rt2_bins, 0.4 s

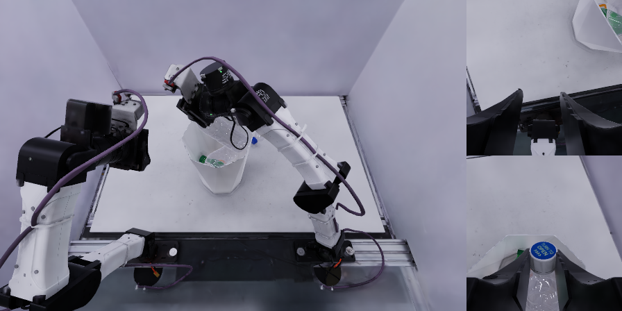R 316 123 381, 45 74 -49, 89 -37 27, 29. L 192 261 344, 63 -13 -77, -21 -98 -1, 47. Camera -111 9 854, 51 0 -86, 0 -100 0

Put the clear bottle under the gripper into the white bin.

0 131 129 111 121 137 129 255 128 128 128 128 128 128 126
